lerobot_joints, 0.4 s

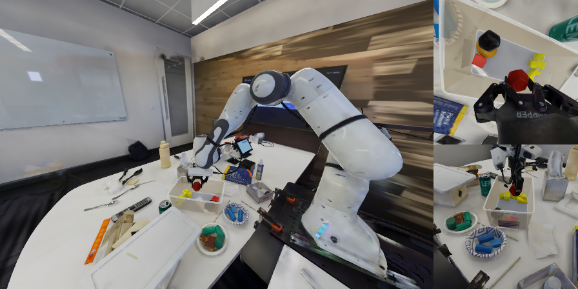R joints 5 45 6 -110 -5 161 52, 618 126 112, 8 6 -100, 64 77 10, 55. Camera 81 547 649, 63 -70 -34, -74 -68 3
{"j1.pos": 4.7, "j2.pos": 45.4, "j3.pos": 5.9, "j4.pos": -110.1, "j5.pos": -4.7, "j6.pos": 160.7, "j7.pos": 51.7, "grip.pos": 63}

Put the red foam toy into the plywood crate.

{"j1.pos": 4.7, "j2.pos": 45.4, "j3.pos": 5.9, "j4.pos": -110.1, "j5.pos": -4.7, "j6.pos": 160.6, "j7.pos": 51.7, "grip.pos": 17}
